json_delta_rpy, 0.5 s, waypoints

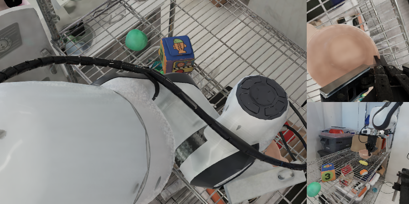R 609 -201 105, 7 -3 -100, -91 41 -8, 3. Camera 342 -249 852, 29 33 -90, 75 -66 0

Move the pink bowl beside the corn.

{"arm": {"position": {"x": -14.4, "y": -55.2, "z": -18.9}, "rotation": {"roll": -0.1, "pitch": -0.4, "yaw": 5.9}, "grip": 0.00}}
